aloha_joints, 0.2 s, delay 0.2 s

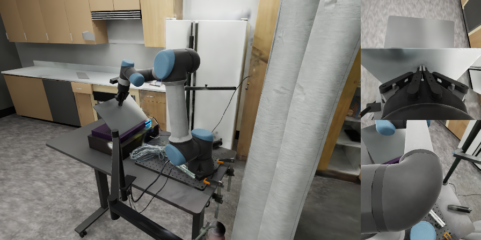R joints -177 -81 99 -127 -82 -24, 602 201 280, 30 16 -94, 47 -88 0, 1. Camera -703 661 746, 73 -54 -41, -59 -80 0
[-3.089, -1.409, 1.734, -2.215, -1.429, -0.411, 0.01]

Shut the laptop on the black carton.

[-3.067, -1.326, 1.712, -2.274, -1.435, -0.393, 0.00]
